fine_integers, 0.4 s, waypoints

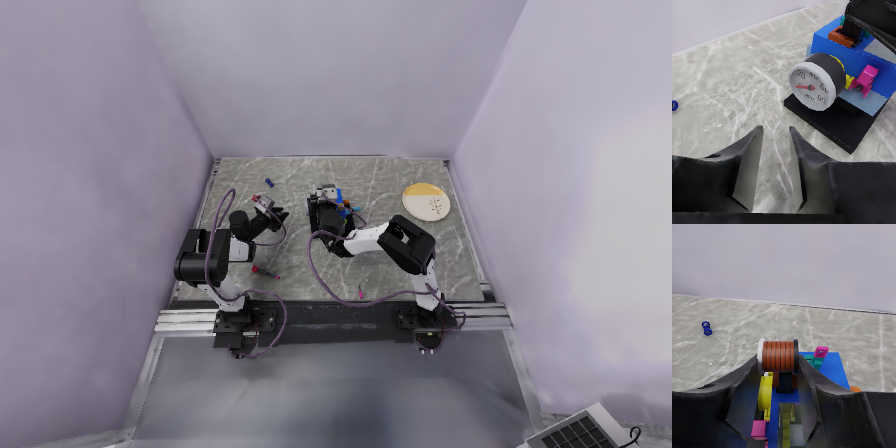R 404 49 185, 99 13 9, 13 -99 1, 34. L 373 195 117, 77 -64 -8, -64 -77 0, 27. Camera -196 22 937, 53 -3 -85, -2 -100 2
40364,4858,18463,-20552,-1464,-22455,3413,37298,19502,11699,18967,-6857,17540,2725

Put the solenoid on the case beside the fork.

40742,4859,18447,-20375,-1450,-22528,0,37289,19497,11683,18976,-6857,17520,2774
